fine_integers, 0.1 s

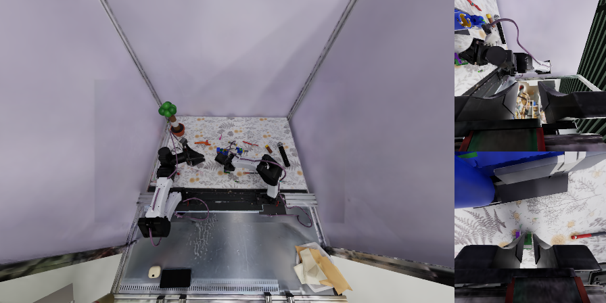R 228 -22 27, 47 -8 -88, -19 -98 -1, 23. L 172 141 301, 37 -93 -4, -5 -6 100, 46. Camera -175 -4 972, 50 0 -87, 1 -100 0
22833,-2220,2653,29915,-2868,7663,2293,17237,14065,30113,15992,2486,3446,4617

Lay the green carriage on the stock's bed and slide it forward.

22833,-2220,2653,29915,-2868,7663,0,17209,14042,30087,15993,2489,3442,4494
